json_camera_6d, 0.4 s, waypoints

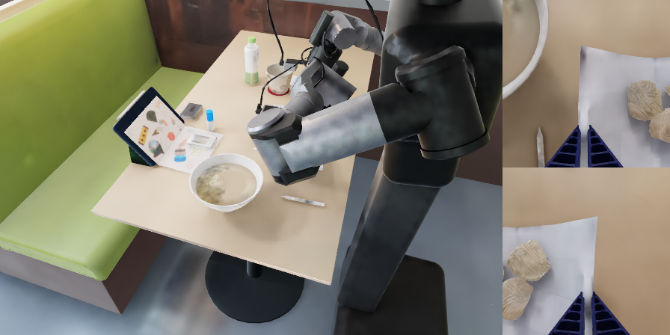R 160 -219 1233, -41 64 65, 24 -61 76, 9. L 89 -47 1057, -36 51 78, 31 -72 62, 9. Camera 818, 0 -72 -69
{"right": {"position": [0.160, -0.219, 1.233], "rotation": [-0.880, -0.464, -0.097, 0.238, -0.609, 0.757], "gripper": 0.009}, "left": {"position": [0.089, -0.047, 1.057], "rotation": [-0.879, -0.467, -0.099, 0.313, -0.720, 0.619], "gripper": 0.009}}

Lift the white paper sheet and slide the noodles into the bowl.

{"right": {"position": [0.159, -0.227, 1.229], "rotation": [-0.877, -0.468, -0.103, 0.239, -0.613, 0.753], "gripper": 0.000}, "left": {"position": [0.088, -0.053, 1.051], "rotation": [-0.876, -0.471, -0.103, 0.315, -0.721, 0.617], "gripper": 0.000}}
